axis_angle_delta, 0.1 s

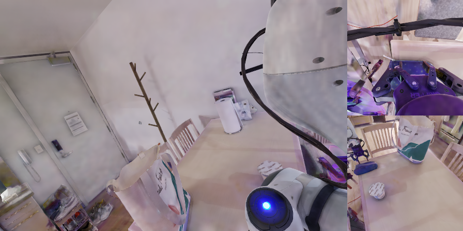R 309 251 28, 0 -18 -98, 100 -3 1, 71. Camera 266 519 620, 56 -79 -24, -81 -46 -37

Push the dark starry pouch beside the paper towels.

position: 0.1 0.1 -0.3; rotation: 0.26 0.65 0.72 0.4; gripper: 7.1
